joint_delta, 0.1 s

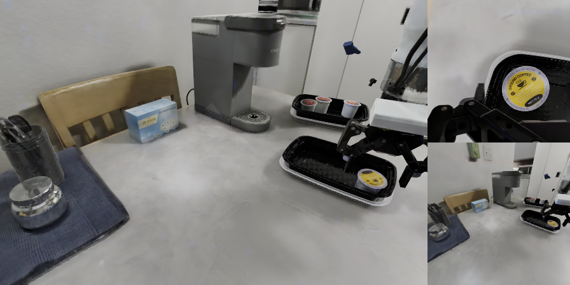R joints 12 11 -17 -156 15 167 56, 393 -57 54, 0 0 -100, 97 25 0, 88. Camera 396 412 357, 55 -65 -53, -76 -65 0

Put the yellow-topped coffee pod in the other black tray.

R500500500500500500500496
